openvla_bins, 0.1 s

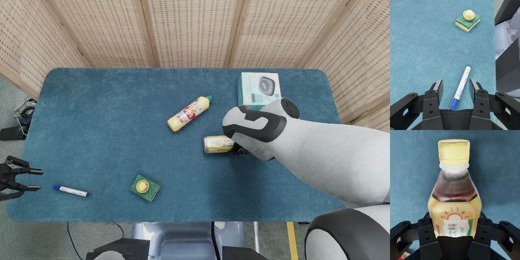R 142 54 858, -36 35 87, 5 93 -35, 52. L -517 162 687, 63 25 73, 18 88 -45, 40. Camera 853, 1 -36 -93

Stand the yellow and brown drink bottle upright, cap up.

127 128 125 126 128 128 36 128 128 128 128 128 128 119
